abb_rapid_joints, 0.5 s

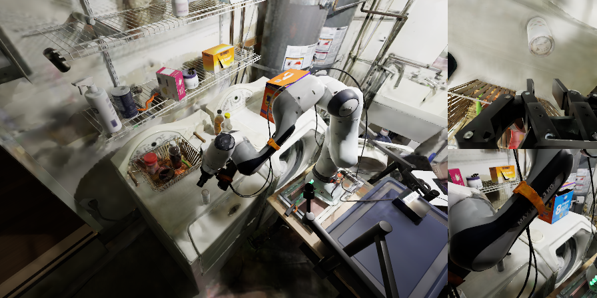R joints 45 17 26 -111 -30 136 60, 279 606 161, 30 13 -95, -48 88 -3, 26. Camera -208 868 988, 53 -42 -74, -60 -80 2
MoveAbsJ [44.5,17.0,25.6,-110.5,-29.9,136.4,60.4], vmax, fine, tool0;
g_MoveTo 25.9;

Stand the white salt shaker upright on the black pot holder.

MoveAbsJ [46.9,14.6,25.6,-118.4,-32.9,142.3,68.3], vmax, fine, tool0;
g_MoveTo 25.5;
